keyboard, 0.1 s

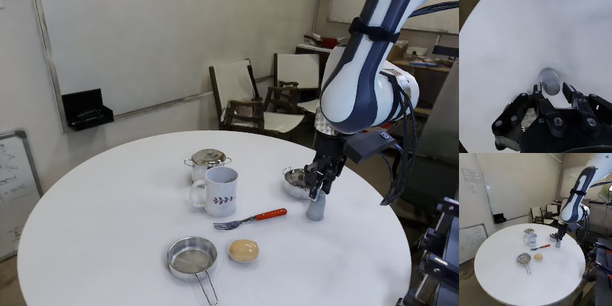R 239 419 621, 0 100 0, -78 0 -62, 45. Camera 489, 2 46 89, 100 -5 0

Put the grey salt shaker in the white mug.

> x41
